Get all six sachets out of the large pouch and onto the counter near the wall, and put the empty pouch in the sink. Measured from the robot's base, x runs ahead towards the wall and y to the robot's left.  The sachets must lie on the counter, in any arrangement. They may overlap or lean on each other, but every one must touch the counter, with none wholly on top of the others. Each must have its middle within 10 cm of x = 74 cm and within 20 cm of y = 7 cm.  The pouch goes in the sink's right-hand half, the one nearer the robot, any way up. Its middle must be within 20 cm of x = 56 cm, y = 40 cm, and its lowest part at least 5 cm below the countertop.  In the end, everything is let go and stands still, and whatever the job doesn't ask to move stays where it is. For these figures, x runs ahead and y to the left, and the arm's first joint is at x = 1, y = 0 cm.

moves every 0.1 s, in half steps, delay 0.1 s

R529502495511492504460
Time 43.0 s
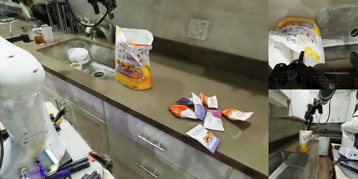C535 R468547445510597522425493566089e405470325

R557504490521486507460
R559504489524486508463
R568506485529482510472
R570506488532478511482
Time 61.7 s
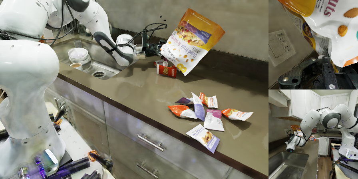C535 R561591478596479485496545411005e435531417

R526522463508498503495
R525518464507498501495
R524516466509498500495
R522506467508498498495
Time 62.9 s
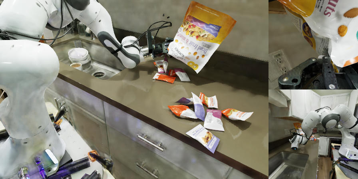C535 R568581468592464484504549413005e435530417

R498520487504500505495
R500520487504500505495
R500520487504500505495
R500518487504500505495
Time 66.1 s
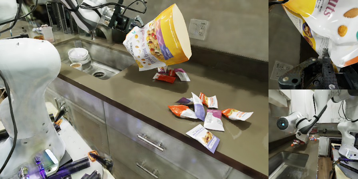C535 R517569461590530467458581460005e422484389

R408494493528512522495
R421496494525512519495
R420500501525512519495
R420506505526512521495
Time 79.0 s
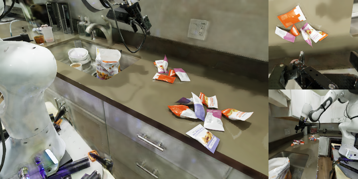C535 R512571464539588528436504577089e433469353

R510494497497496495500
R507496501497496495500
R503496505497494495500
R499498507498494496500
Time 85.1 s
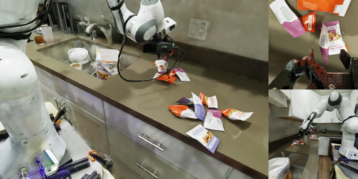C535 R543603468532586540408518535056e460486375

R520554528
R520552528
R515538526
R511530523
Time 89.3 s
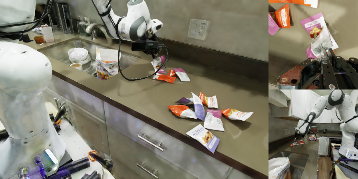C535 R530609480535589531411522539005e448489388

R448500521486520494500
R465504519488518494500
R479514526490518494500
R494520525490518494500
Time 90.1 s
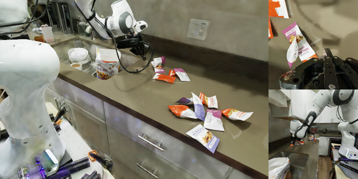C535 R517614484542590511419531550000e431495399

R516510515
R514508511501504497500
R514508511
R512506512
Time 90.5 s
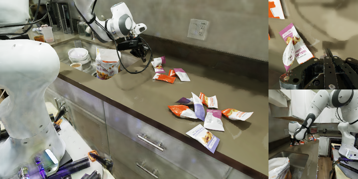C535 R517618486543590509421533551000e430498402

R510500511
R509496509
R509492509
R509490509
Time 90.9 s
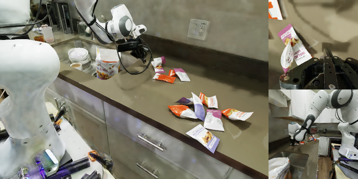C535 R518620486543590508421534552000e430500403

R508488507
R508490507
R507490505
R504494505
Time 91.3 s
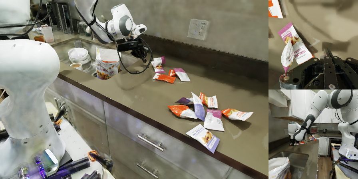C535 R518619487544589508421534552000e430500403

R504496503
hold
hold
hold
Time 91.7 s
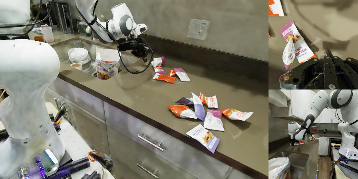C535 R519618487544589509422534552000e431500403

R496502502
R495502503
R495500503
R496500502
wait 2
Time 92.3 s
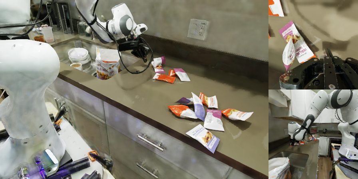C535 R519618487544589509422533552000e431500403

hold
hold
R508488507511510499500
R517476512521520501500
R530470517530528501500
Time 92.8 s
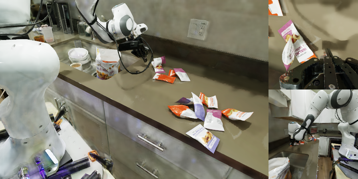C535 R519618488544589510423531555000e431500403

R541468516534534501500
R554478516536536500500
R563490516536538500500
R569502513531534500500
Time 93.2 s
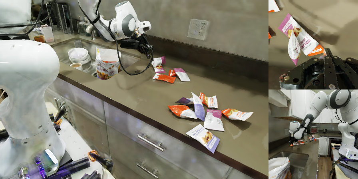C535 R525613491545587519432520570000e433500402

R572512512529532500500
R571518499520522499500
R568522485513514498500
R562520477505508497500
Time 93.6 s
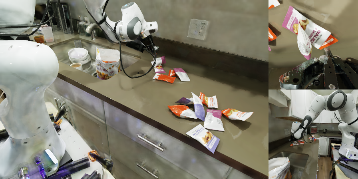C535 R535613490547585524442509581000e438501403

R558516472
R550514471
R546512471
R532512483
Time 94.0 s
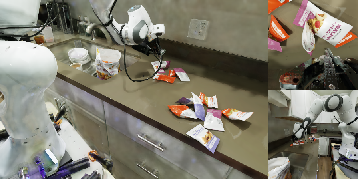C535 R544614485548584524445507583000e443502402

R527510482
R523508484
R523508484
R516508488
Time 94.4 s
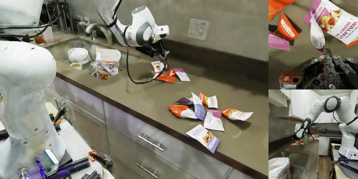C535 R549614481548584524446507584000e446502401

R514506489
R513506489
R511506490
R513506489
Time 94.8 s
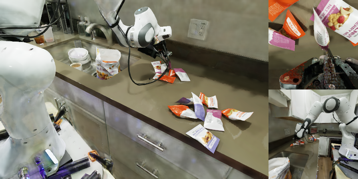C535 R551615479548584524446507584000e448502400

R514506487
R512506488
R507506492
R503504496
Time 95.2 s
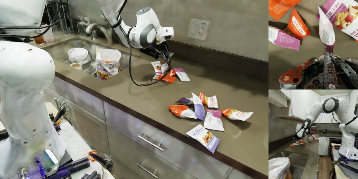C535 R554615478549584524446507584000e450502400

R498504501
R496504502
R496504500
R497504499
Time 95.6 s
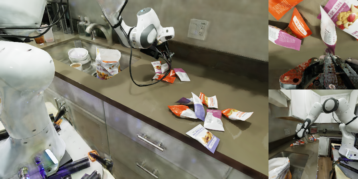C535 R554615477548584525445507583000e450503399

hold
hold
hold
hold
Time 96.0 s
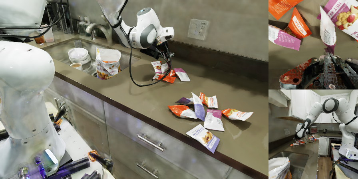C535 R554615478548584525444508583000e450503399

hold
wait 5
R486472489
R470442479
R446412471501500502540
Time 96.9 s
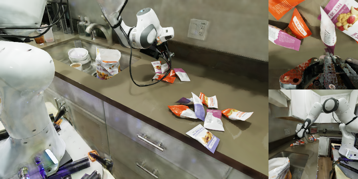C535 R554615477548584524444509582000e450501399

R423390464502498504540
R400382459501496506540
R383384452500496509540
R375390447497496512540
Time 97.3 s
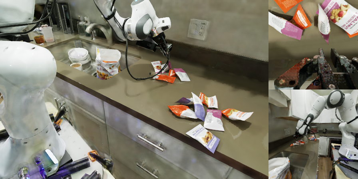C535 R547601475549583526441509580024e443492393

R369392445497496512540
R369394445498496514540
R369396445500496513540
R371398445501496515533
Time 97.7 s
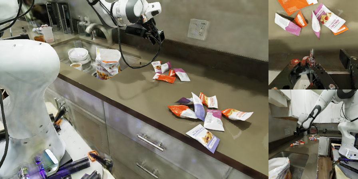C535 R532585471548584527437511577059e434479379

R371400445501496515525
R403432456502498517516
R435458467502502514508
R466482476503504512500
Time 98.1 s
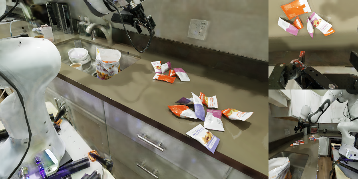C535 R517571466544585528434510575089e433470358

R481498485502504508500
R489502492500504504500
R491502495500504504500
R495498498
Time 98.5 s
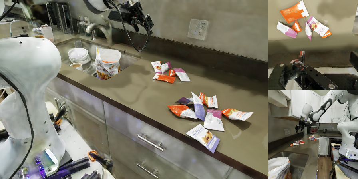C535 R514570464541586529434507575089e435469352

R497496499
R502494499
R502494499
R503496501
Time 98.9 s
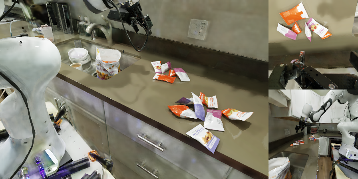C535 R513570463541587528435506576089e436469352

hold
hold
hold
hold
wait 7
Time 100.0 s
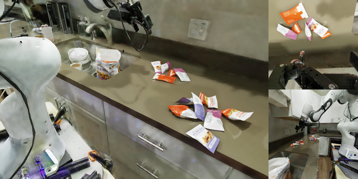C535 R513570463540587528435505576089e436469351

hold
hold
hold
hold
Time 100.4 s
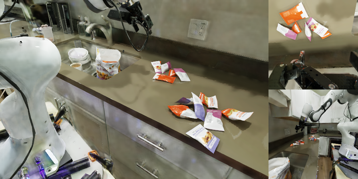C535 R513570463540587528435505576089e436469351

done
